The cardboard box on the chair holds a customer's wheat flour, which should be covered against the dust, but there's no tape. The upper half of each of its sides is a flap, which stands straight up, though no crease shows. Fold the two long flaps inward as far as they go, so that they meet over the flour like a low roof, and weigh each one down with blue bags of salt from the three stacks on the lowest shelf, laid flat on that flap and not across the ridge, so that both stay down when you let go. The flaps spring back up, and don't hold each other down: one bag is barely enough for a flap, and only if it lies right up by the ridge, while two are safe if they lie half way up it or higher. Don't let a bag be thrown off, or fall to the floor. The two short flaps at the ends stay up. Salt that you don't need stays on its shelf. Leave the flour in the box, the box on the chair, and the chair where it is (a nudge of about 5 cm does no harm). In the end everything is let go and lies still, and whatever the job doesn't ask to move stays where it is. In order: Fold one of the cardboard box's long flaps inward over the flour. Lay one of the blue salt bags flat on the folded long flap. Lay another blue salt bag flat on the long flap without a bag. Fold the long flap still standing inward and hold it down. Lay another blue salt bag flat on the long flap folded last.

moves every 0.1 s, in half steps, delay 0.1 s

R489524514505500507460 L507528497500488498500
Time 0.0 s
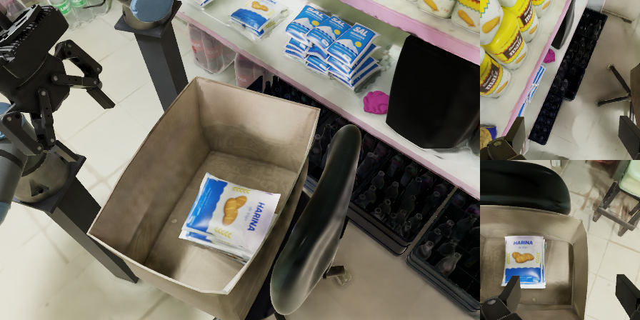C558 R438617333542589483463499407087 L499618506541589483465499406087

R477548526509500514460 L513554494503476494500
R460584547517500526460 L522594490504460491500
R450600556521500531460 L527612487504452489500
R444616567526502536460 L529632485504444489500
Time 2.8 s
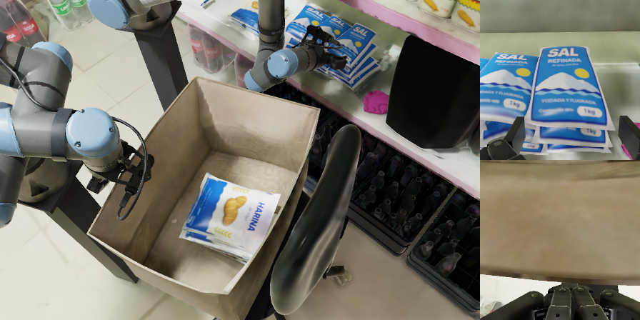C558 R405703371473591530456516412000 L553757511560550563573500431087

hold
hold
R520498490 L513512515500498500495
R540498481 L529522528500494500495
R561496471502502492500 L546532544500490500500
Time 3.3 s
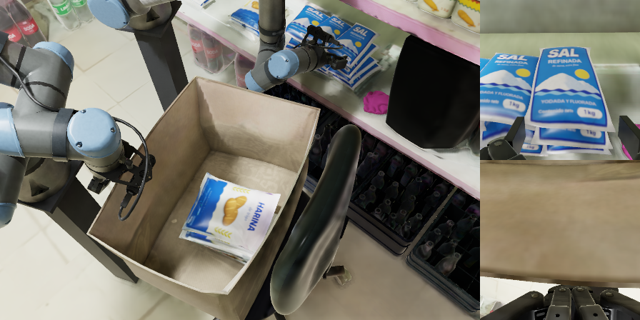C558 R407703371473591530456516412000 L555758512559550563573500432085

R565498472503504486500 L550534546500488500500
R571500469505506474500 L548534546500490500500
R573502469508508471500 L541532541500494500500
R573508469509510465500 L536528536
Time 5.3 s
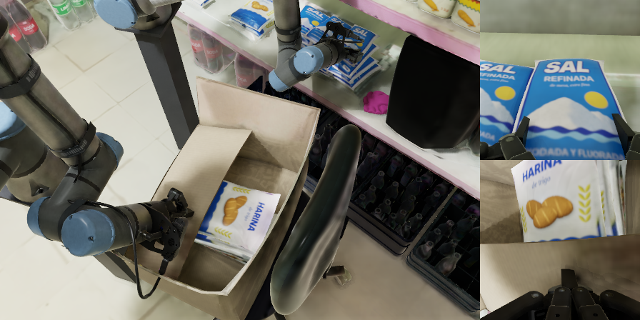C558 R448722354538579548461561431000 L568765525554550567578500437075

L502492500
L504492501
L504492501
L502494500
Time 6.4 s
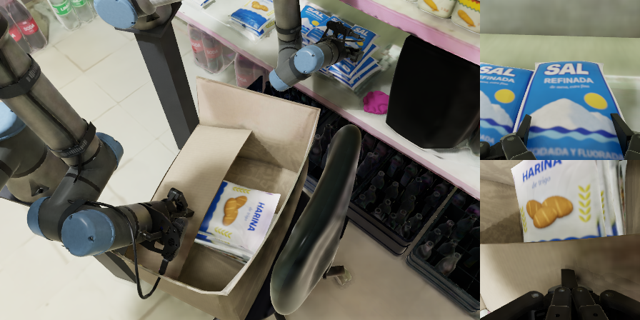C558 R448722354538579548461561431000 L569765525555549568578500437074

L496522501
L498516502500500502514
L498512500500500502510
L496510501500500502510
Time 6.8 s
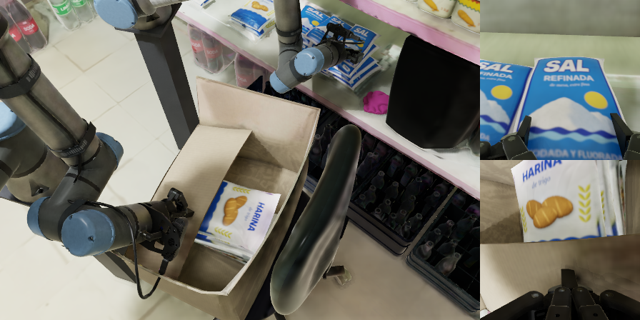C558 R448722354538579548461561431000 L569766525555549568578499437075

L496508499500500502505
L496508499
L496508499
L496508499
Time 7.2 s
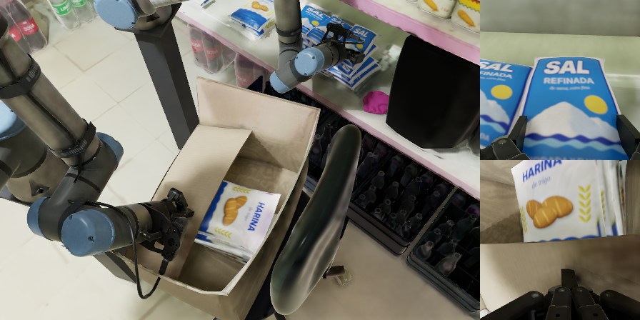C558 R448722354538579548461561431000 L569767525555550568578500437083

L498506500
L498504500
hold
hold
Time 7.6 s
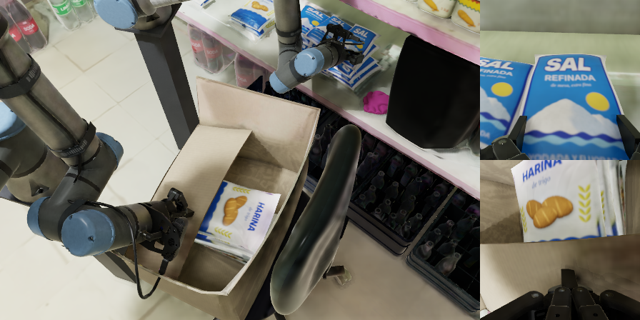C558 R448722354538579548461561431000 L569768525554550568578500437083

hold
L505506505
L512514513
L517516518
L517514518
L508510512
L503508507
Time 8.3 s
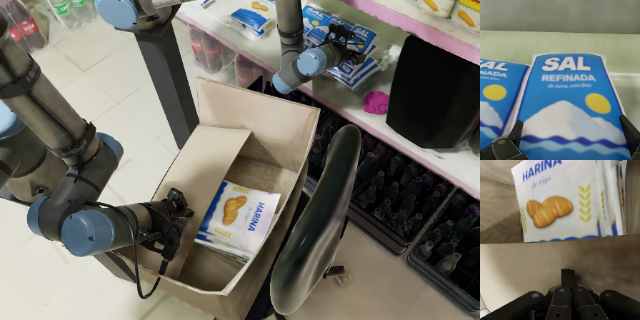C558 R448722354538579548461561431000 L571770527555550567578500437083

L500504502500500500460
L500504502500500500460
L500502502500500500460
L502502502500500502460
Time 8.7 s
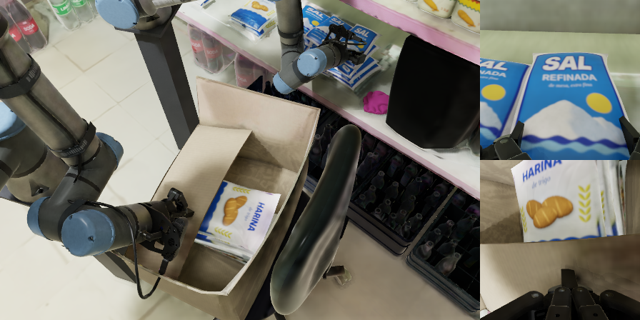C558 R448722354538579548461561431000 L571770527555550567578500437081

L502502502500500502460
L502502502500500502460
hold
hold
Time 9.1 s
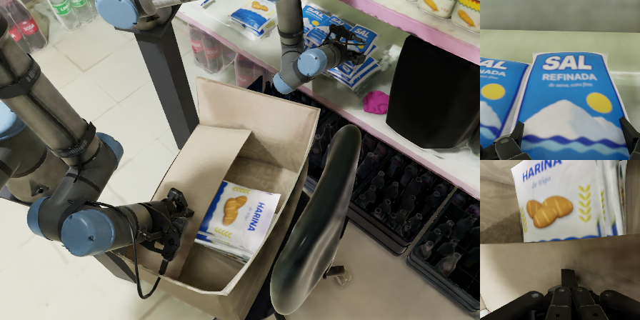C558 R448722354538579548461561431000 L571771527554550567578500437080

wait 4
L498492500
L496486497
L493476493
L494470489500500498460
L494468487500500498460
L496468489500500498460
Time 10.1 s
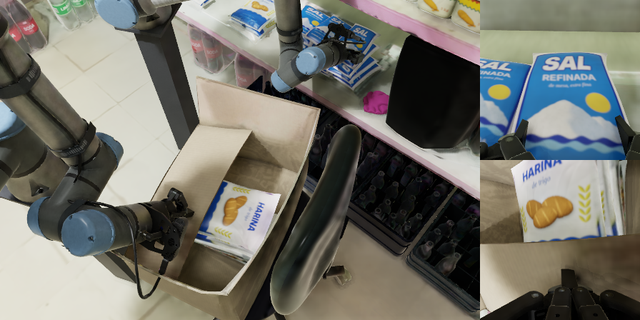C558 R448722354538579548461561431000 L570768526554551567578501437075

L499478494500500498460
L502486498
L504492501
L504492501
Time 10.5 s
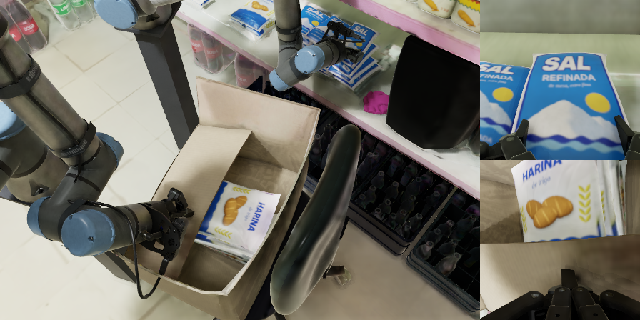C558 R448722354538579548461561431000 L569765525554550567577501437075

L504492501
L504494501
L504494501
L502496500
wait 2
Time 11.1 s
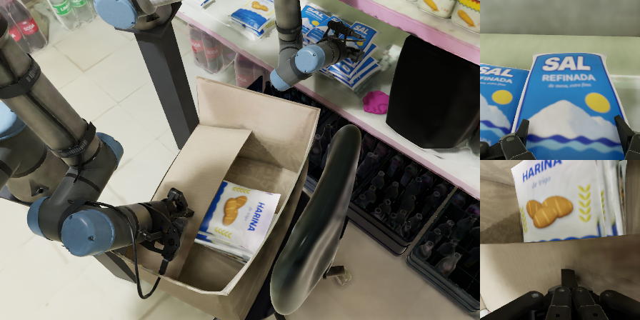C558 R448722354538579548461561431000 L569765525555550567578500437074

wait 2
L481492480
L463484460
L435472426
L422466411
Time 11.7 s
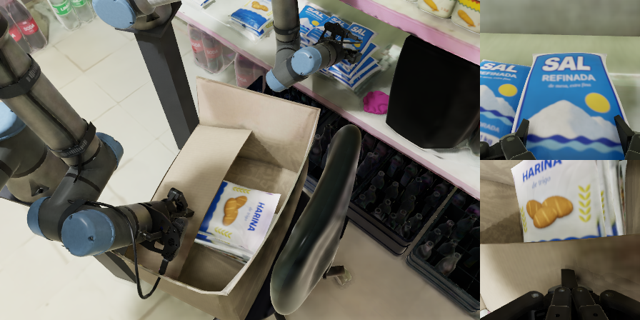C558 R448722354538579548461561431000 L565763520555550567578500437074

L412454397498498502490
L414446398
L422428401493498505490
L429416405491498506490
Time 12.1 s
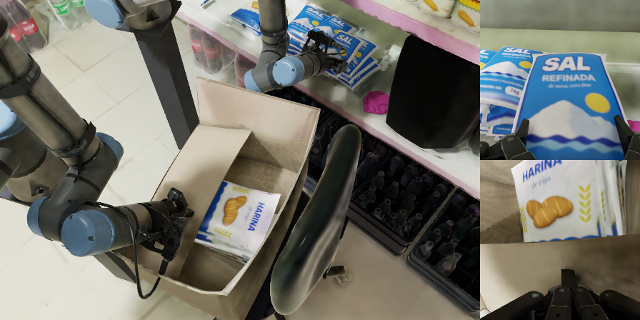C558 R448722354538579548461561431000 L550754502554551567578500438074

L442398411486496509490
L452394413484494511490
L457386418483494513490
L457386418481494513490
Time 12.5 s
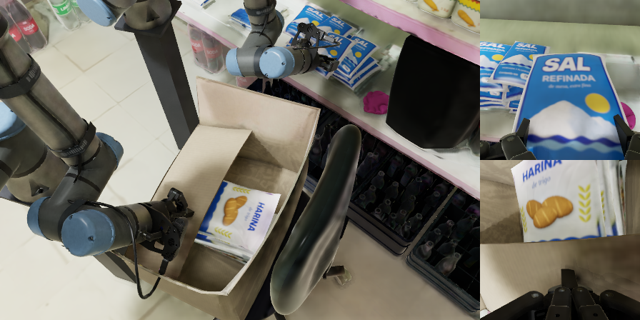C558 R448722354538579548461561431000 L540736486548560564580500440074

L457386418483494513490
L457386418481494513490
L457388416483494513490
L455388416484494511490
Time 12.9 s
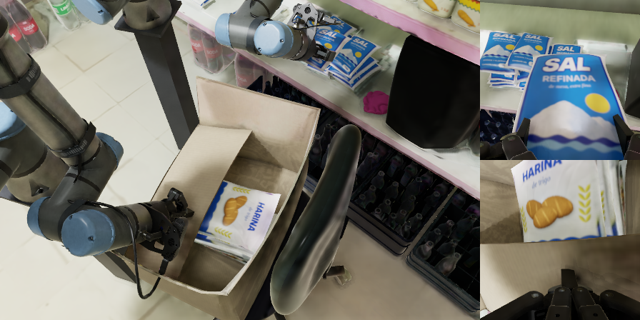C558 R448722354538579548461561431000 L532715472541570558582500443073

L450394411484494511490
L447396408484494509490
L442406401486494509490
L438412398488494508490
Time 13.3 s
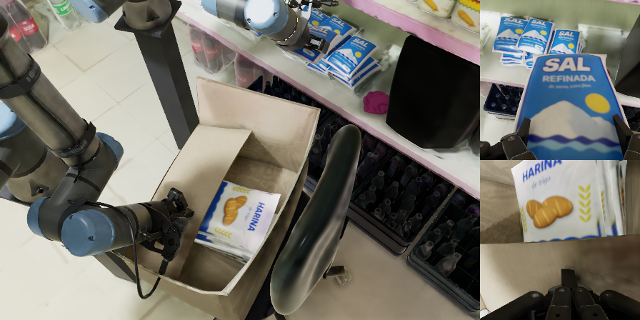C558 R448722354538579548461561431000 L523695456534578552584499446073

L433422393488494508490
L429428392489492506490
L426438388491492506490
L423444385493492505490
